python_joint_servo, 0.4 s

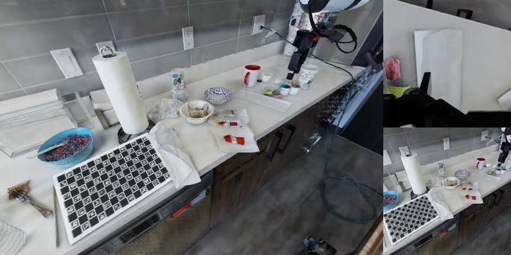R joints -13 14 -8 -104 4 116 -40, 574 -211 168, -2 5 -100, -28 96 5, 88. Camera 247 466 450, 67 -37 -65, -52 -85 -5
arm.servo_j([-0.231, 0.238, -0.145, -1.816, 0.076, 2.019, -0.706])
arm.gripper.move(0.088)

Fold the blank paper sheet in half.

arm.servo_j([-0.217, 0.175, -0.148, -1.905, 0.033, 2.080, -0.660])
